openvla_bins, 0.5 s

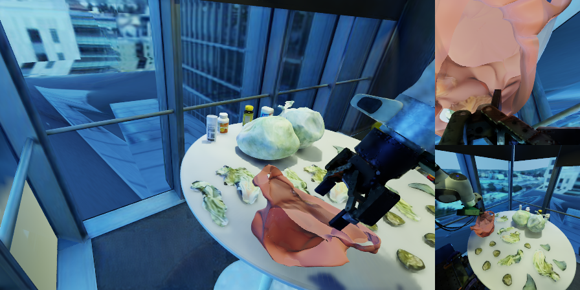R 200 119 392, -48 77 43, -16 41 -90, 88. Camera 444, 5 -87 -48

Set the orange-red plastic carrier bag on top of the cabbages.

131 133 130 133 128 126 255
